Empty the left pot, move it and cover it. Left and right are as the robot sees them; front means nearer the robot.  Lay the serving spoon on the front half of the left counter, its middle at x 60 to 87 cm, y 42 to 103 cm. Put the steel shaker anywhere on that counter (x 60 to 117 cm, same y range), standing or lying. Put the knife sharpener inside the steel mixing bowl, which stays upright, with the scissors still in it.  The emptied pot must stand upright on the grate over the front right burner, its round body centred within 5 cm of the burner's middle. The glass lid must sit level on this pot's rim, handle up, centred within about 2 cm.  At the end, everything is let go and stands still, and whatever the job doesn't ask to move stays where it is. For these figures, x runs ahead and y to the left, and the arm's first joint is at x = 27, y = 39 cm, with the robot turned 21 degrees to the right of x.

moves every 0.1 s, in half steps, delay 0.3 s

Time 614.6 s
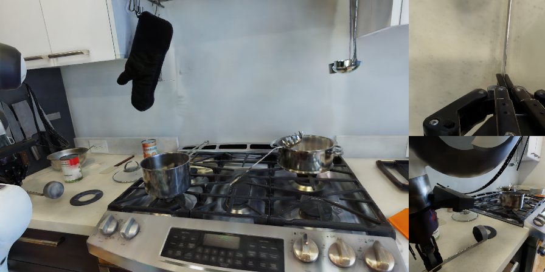C515 R312601467521598500458509410003e372486386

R504528520
R504522520
R505516518
R505514518
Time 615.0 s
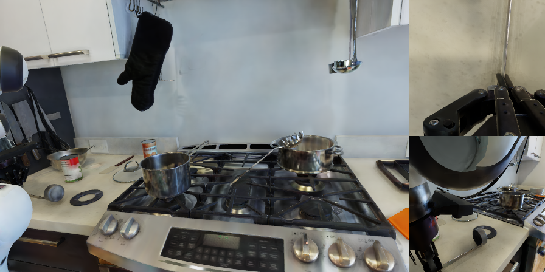C515 R312603467520598500458509410003e372487387

R505512518
R505512518
R504512515
R501510512
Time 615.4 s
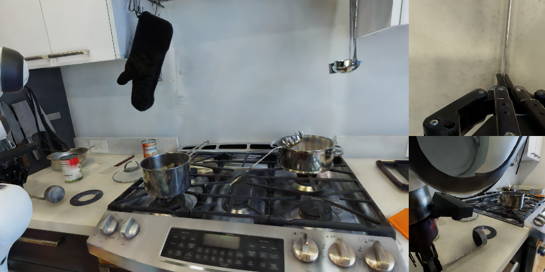C515 R312604467521598500458509410003e372487388

R499506506
hold
hold
R502498496
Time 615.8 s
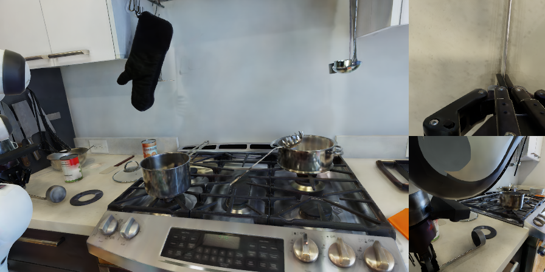C515 R312605470521598500456510411003e372488389

R503498495
R503498495
R504498496
R504498496
R504498497
R504498497
R502498496
hold
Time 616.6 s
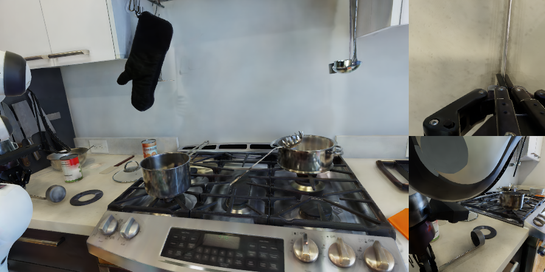C515 R312606470521598500456509411003e371489390

R501498498500500500540
R501498498500500500540
R501498498500500500538
R501498498500500500528
R501498498500500500519
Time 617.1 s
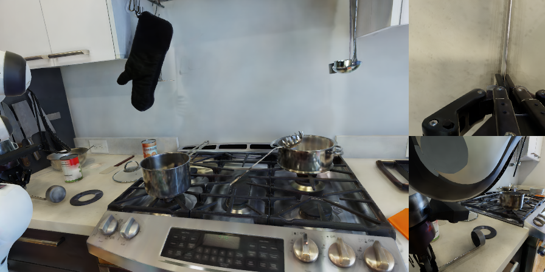C515 R312606470521598500456509411015e371489390

R500498500500500500509
hold
hold
hold
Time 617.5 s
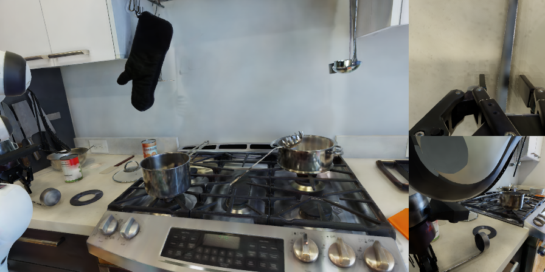C515 R312606470521598500456509411044e371489390

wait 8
R508458497500502500500
R515416496501504503500
R533400492503510504500
R551400487501514507500
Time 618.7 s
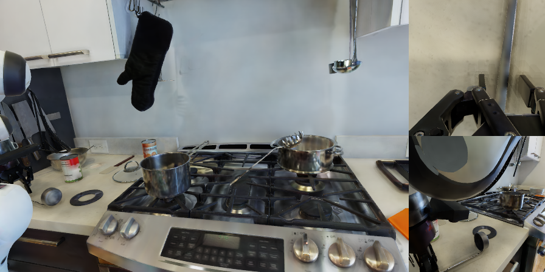C515 R313605470522598500456510411044e372488388

R570418481501516507500
R581436476500518509500
R585448473501518507500
R586452471501518507500
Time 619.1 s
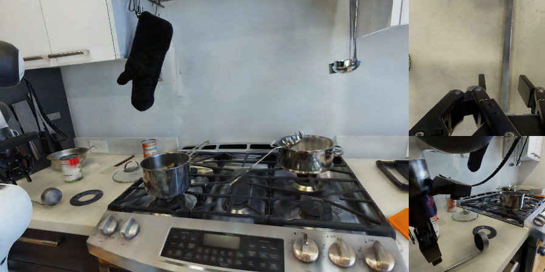C515 R316592470521598500450511414044e373484383

R585450473503518508500
R585448473503518508500
R587446474504520509500
R587448474505520507500
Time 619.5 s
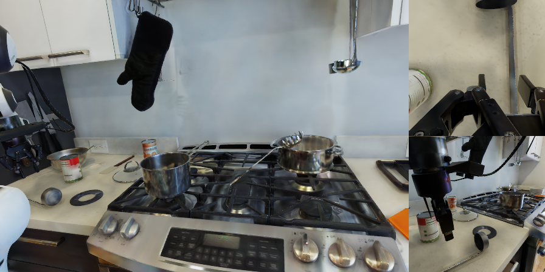C515 R329582468518598499439510421044e377477372

R588450472505520507500
R588454472504520506500
R589458473504522506500
R591460474503524508500
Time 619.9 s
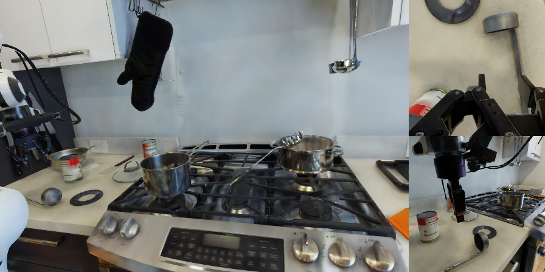C515 R340573466515599500430510429044e379473362

R593466475503526508500
R593470475504526506500
R596476474504528506500
R594480473504530506500
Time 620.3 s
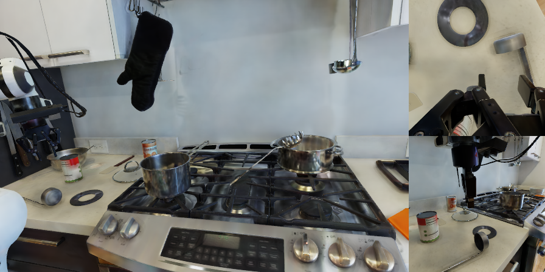C515 R352567464513599500422510439044e380471354

R594484473504532506500
R593488475504534506500
R593494475502536505500
R593498475502538505500
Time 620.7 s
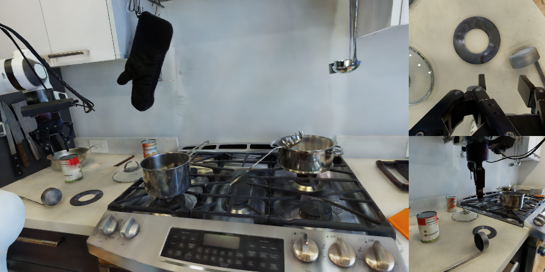C515 R366562461511599499413510451044e381470347

R592502477502538505500
R592504477502540505500
R592506477502540505500
R592508477502540505500
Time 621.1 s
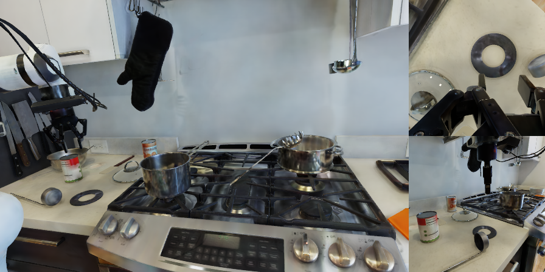C515 R382560458510600498405509469044e382470342

R591508478502540505500
R591508478502540505500
R591508478502540505500
R591508478503540504500
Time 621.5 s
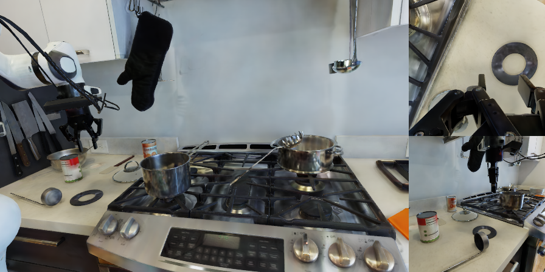C515 R395560456508600497401508486044e383470340

R590508480504540504500
R590508480504540504500
R592508481504540504500
R593508484504540504500
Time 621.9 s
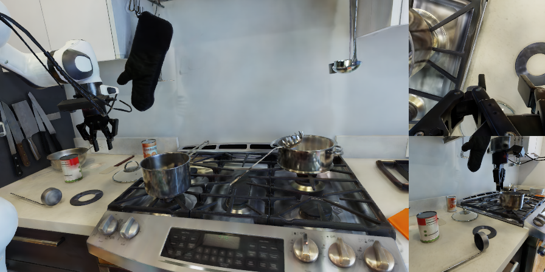C515 R411560452506600496401506508044e384470339

R592508486504540504500
R593510488504540504500
R593510493504540504500
R595512498505540503500
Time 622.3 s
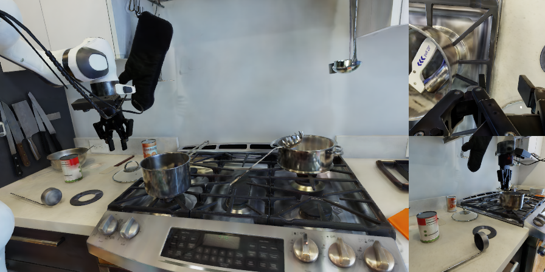C515 R425560449504600495404505527044e385469339

R597512502505540503500
R600512505505540503500
R574512512505528503500
R572512513505526503500
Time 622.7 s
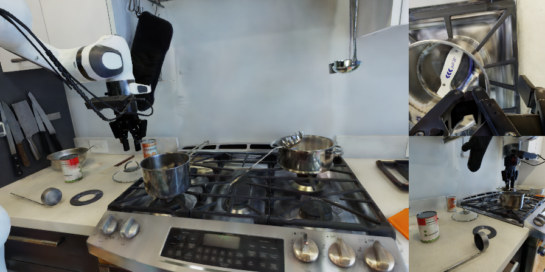C515 R438560444502600496411504546044e386469340

R566512515505524503500
R566510515504524502500
R552510517504518502500
R547510517504516502500
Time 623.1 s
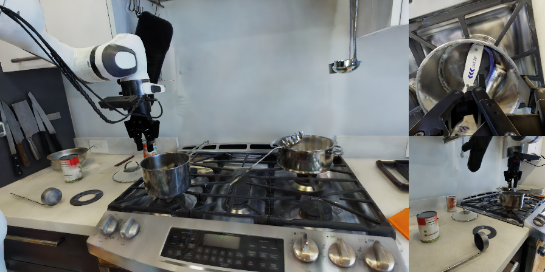C515 R448561442501600496418503558044e388469342

R543510517504516500500
R541510516504514500500
R539510515504514500500
R539510515504512500500
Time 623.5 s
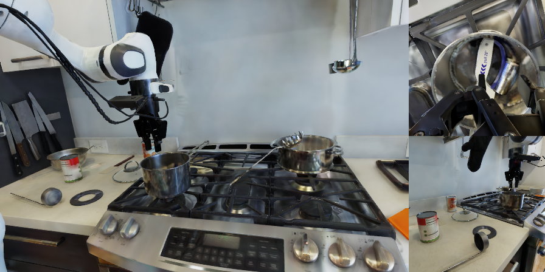C515 R454561442501600496423503564044e390470344

R538510514504512502500
R537510516504510502500
R537510516504510502500
R530510517504508502500
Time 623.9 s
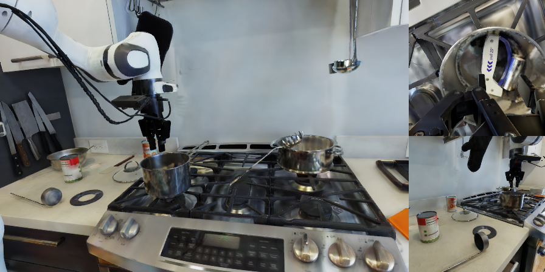C515 R457561441500600497427503568044e391470345

R523510516504506502500
R519510516
R516510517
R516510517
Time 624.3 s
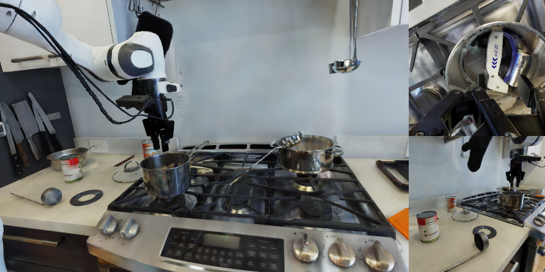C515 R460561441500600497429502570044e391470346

R516510517
R515510514
R513508511
R505504507
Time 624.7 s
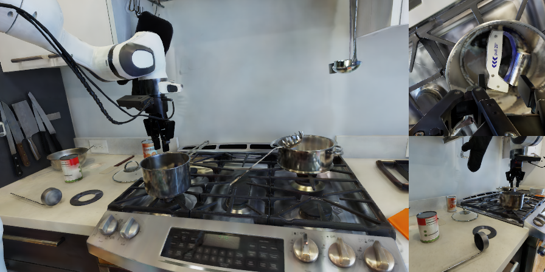C515 R460561441500600497430502571044e392470347

hold
R497498501
R496496498
R496498498
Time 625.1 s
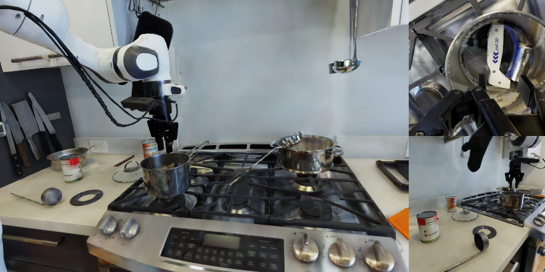C515 R462563443499600498431501572044e393470348

R497498496
R497498496
R498498495
R498498495
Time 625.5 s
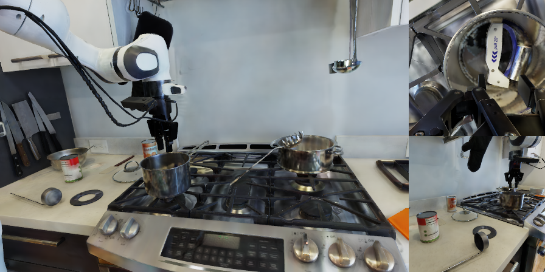C515 R462562444499600499430501572044e393470349

R497498496
R497498496
R497524496
R496552498
R496578498
R496594498
R497600501
R499602502
R499574502
R499566502
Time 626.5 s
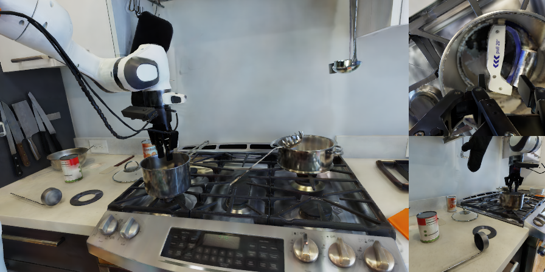C515 R461573443500600499430501572044e394470350

R500558504
R500558504
R500546504
R498542504
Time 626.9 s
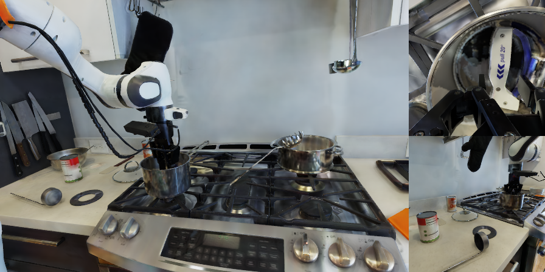C515 R461583443500600498430501572044e396471353

R498538504
R498536504
R498534504
R498534504
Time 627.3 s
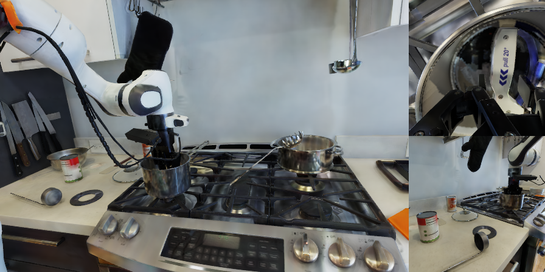C515 R462588443500600498430501572044e398472355

R500532504
R498532504
R498530504
R498524504
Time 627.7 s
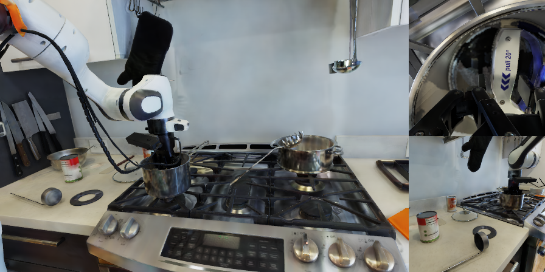C515 R461591443500600499430501572044e399472356

R498518504
R498514504
R498512504
R498510504
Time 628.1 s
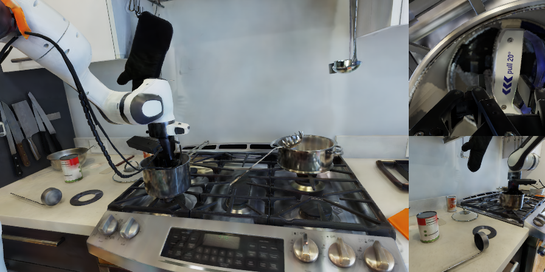C515 R462594443500600498430501572044e399472357

R498508504
R499504502
hold
hold
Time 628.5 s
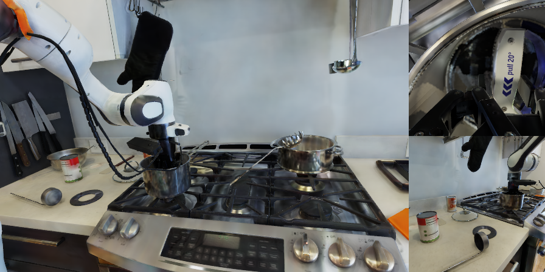C515 R461595443500600499430501572044e400473358

hold
hold
R499498502501500498460
R500498500501500498460
R500498500500500500460
